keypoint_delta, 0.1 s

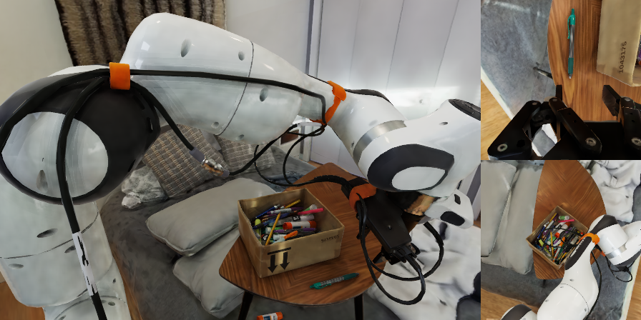R 271 438 425, -13 96 24, -26 -27 93, 50. Camera 566, -1 45 89, 100 3 0

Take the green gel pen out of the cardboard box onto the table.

R504500501498498502501502494
